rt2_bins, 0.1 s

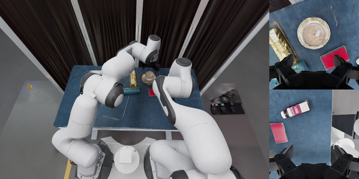R 326 -243 295, -3 1 -100, -100 1 3, 85. L 621 -143 179, 0 0 -100, -33 -94 0, 85. Camera -98 -41 1116, 50 1 -87, 4 -100 1

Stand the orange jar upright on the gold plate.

0 128 128 128 128 128 128 0 128 128 132 128 128 128 0
